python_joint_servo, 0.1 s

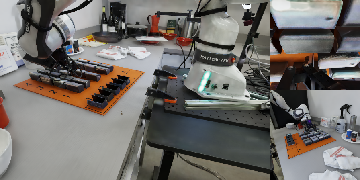R joints 61 68 -53 -106 41 142 87, 614 29 24, 5 -40 -92, 99 -8 8, 81. Camera 94 594 350, 25 -83 -50, -95 -32 5
arm.servo_j([1.057, 1.180, -0.919, -1.850, 0.722, 2.477, 1.526])
arm.gripper.move(0.081)

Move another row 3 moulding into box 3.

arm.servo_j([0.999, 1.167, -0.920, -1.767, 0.677, 2.347, 1.512])
arm.gripper.move(0.078)
